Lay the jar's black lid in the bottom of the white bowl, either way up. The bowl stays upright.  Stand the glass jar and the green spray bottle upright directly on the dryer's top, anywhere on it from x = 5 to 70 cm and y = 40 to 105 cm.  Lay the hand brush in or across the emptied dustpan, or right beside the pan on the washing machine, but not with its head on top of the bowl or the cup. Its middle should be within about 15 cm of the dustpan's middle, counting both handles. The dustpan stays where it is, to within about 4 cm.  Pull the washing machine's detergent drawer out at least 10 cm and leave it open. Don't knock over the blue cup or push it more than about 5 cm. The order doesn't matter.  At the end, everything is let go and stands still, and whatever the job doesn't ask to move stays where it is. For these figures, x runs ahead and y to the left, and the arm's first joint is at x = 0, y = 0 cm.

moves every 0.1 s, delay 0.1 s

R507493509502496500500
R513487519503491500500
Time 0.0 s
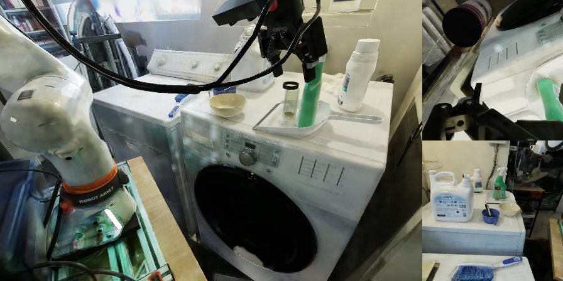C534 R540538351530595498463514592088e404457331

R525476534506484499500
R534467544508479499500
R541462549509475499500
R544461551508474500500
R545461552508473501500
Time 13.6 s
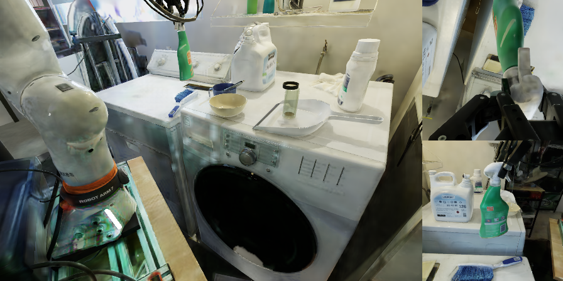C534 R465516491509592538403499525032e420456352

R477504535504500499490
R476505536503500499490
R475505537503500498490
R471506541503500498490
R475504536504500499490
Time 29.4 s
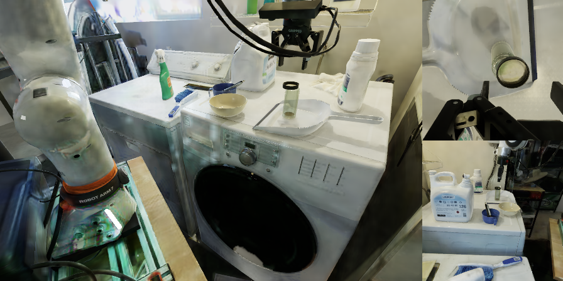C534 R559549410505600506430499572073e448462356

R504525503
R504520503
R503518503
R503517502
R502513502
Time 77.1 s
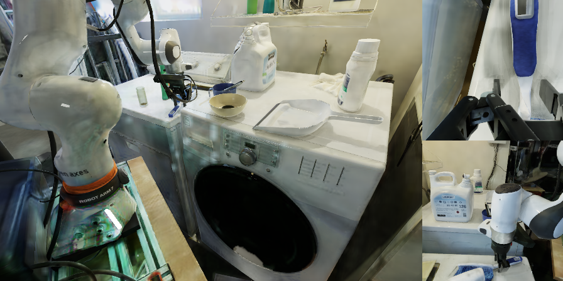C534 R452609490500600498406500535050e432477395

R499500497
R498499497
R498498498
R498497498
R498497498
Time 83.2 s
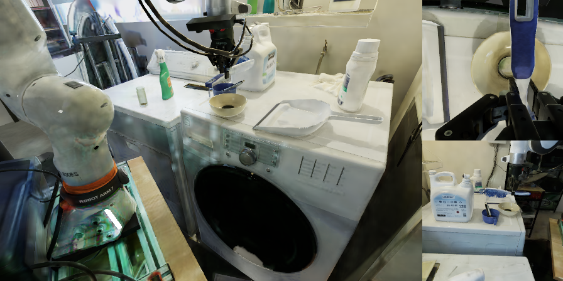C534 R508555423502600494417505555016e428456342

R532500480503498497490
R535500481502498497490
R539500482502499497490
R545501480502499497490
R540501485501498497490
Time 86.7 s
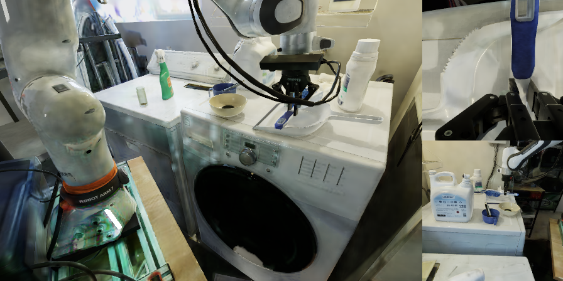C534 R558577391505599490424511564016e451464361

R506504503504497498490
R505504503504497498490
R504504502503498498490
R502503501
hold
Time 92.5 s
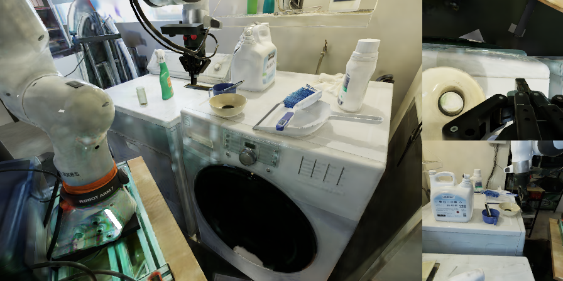C534 R478561430486597481418500558001e426456347

R479537512497504502500
R489533509498504501500
R495537507498504500500
R498537506499504500500
R499534505499504500500
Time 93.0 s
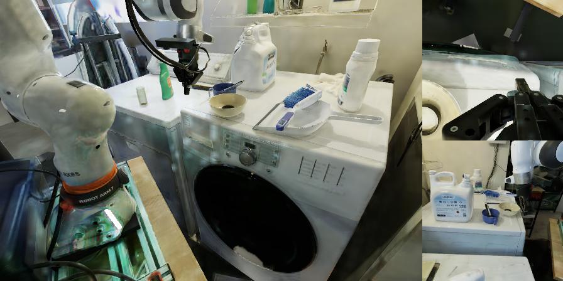C534 R471572432484597480418499558001e428456351

R499532505499504500500
R500528505499504500500
R500524505499503500500
R500521505499503500500
R500518505499503500500
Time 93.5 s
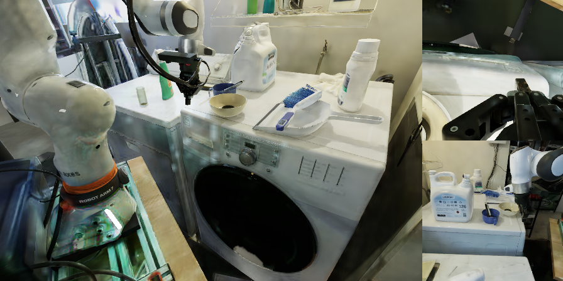C534 R471582432484597480419499558001e430457355

R500516505499503500500
R500513505499503500500
R500513505499503500500
R499513505499503500500
R499513505499503500500
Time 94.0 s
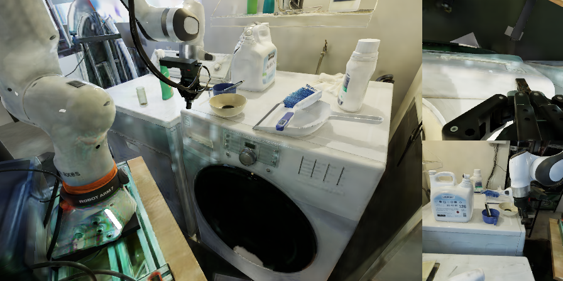C534 R471586432484597480419499558001e431458357

R499510505499503500500
R500508505499503500500
R500506505499503500500
R500505505499503500500
R500505505499503500500
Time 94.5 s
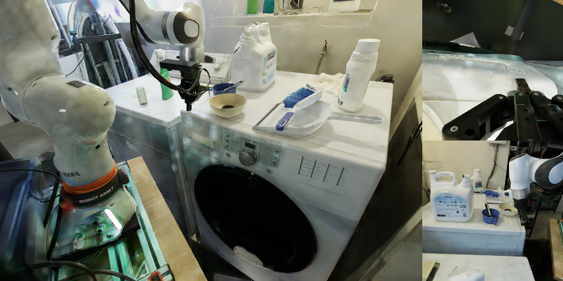C534 R471588433484597480419499558001e431458358

R500505505499503500500
R500504504499503500500
R500504504
R500504504
R500504504
R500504503
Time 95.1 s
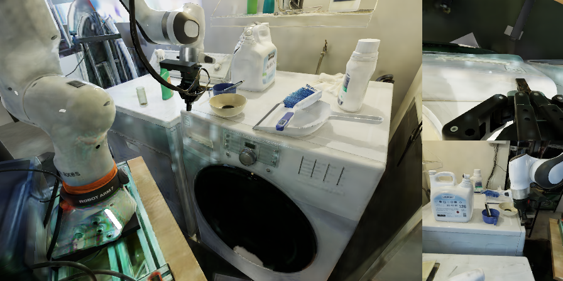C534 R471588433484597480420499560000e431458359

R500504503
R500504502
R500504502
R500504501
R500504501
R500504500
R500504500
R500504499
R500504499
R500506499
R500506499
R500506499
R500506499
R500506499
R500506499
R500506499
R500506499
R497524495
R497526495
R497527495
R497527494
R491527488
R486527481
R479526472
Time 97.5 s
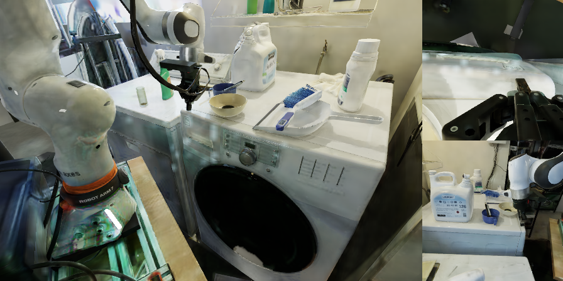C534 R471588434484597480420499560000e431458359

R473525463
R465524453
R460524445496500502500
R457524441496500502500
R456523440496499502500
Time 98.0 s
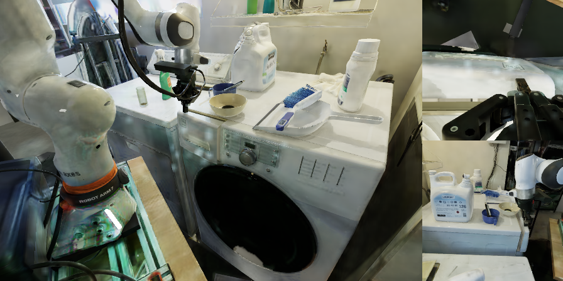C534 R467588429485597483421499561000e428457353

R456523440496499502500
R457522442496499502500
R463522451496499502500
R466522454496499502500
R468522457496500502500
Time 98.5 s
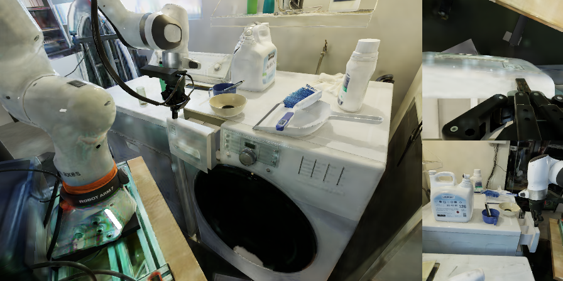C534 R459588417485597482421499561000e422455342

R470522460496500502500
R471521461496500502500
R473521463496499502500
R474521465496499502500
R475521466496499501500
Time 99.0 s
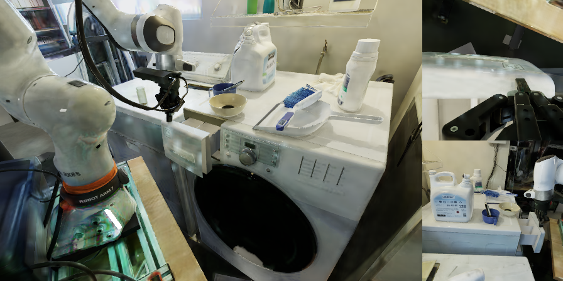C534 R455588412485597483421499561000e419455335

R475521467496499502500
R475521467496499502500
R476521468496499502500
R478521470496499502500
R479522472496500502500
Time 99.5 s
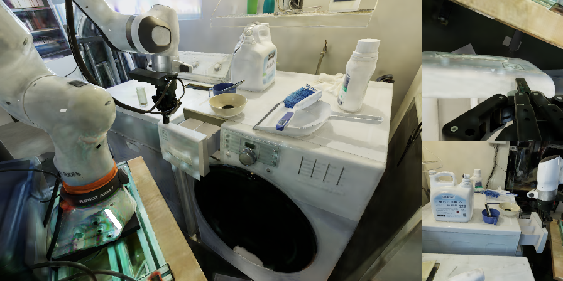C534 R452588409485597483421499561000e418456332

R481522474496500502500
R481522475495499502500
R482522475495499502500
R482522475495499502500
R500500500500500500500
hold
R500499500
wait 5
R500487499
R500476499
R500456499500500500540
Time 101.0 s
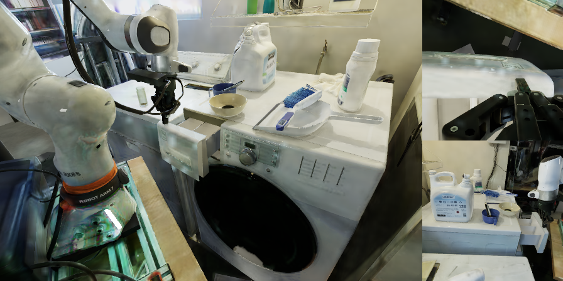C534 R452588409485597483421498561000e417456330

R500439498500500500540
R500431496501500499540
R500431495501500499540
R499443493501501499540
R500456492500501499540
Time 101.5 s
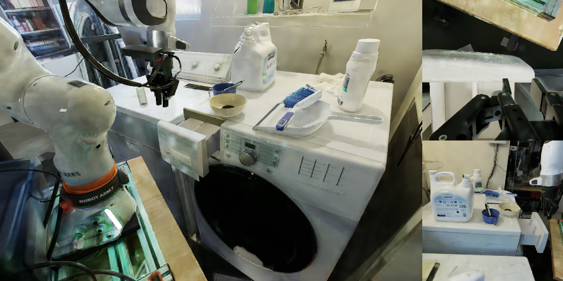C534 R452569410485597483420498560035e413458322

R500473492499501499540
R500485492499501500540
R500491492499501500531
R500493493499501500522
R500493493499501500513
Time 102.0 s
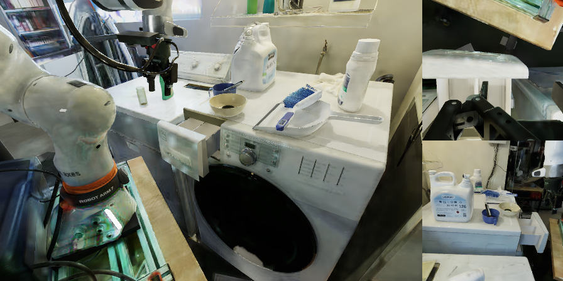C534 R452562410485598484420498561079e411459318

R500493493
R501494494
R500495496
R500497498
hold
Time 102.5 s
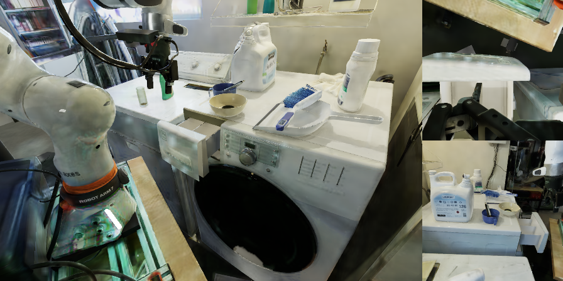C534 R452560409485597483421498561088e410460317

hold
hold
hold
hold
hold
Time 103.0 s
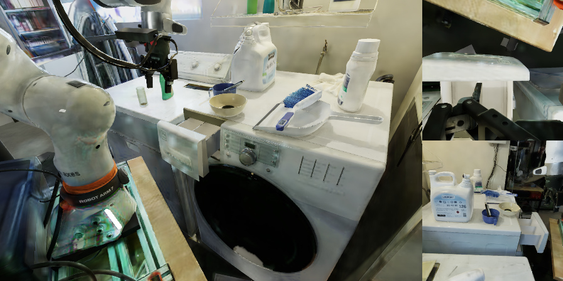C534 R452560408485597484421498561088e409460317

hold
hold
hold
hold
hold
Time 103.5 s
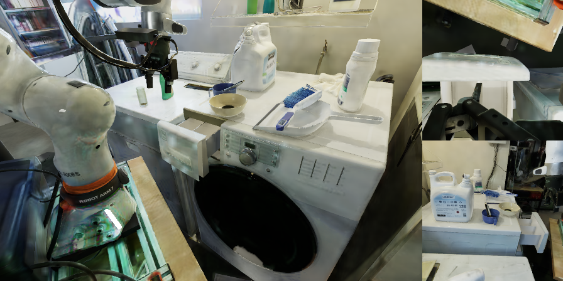C534 R452560408485597484421498561088e409460317

hold
hold
hold
hold
hold
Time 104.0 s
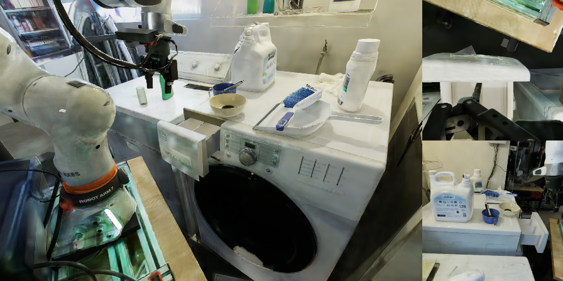C534 R452560408485597483421498561088e409460317

done
